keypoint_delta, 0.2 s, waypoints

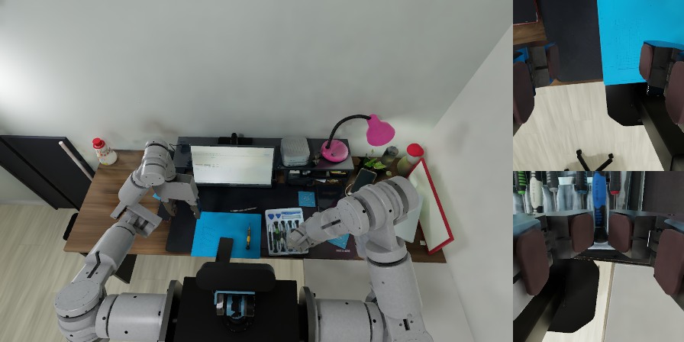R 206 1297 470, -2 98 17, 100 1 4, 18. L -294 1127 551, 0 100 0, 99 0 -16, 97. Camera 1334, 1 82 57, 100 -1 0

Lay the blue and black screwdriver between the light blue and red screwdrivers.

R500502500505500500496500500 L500500500495500500504500499
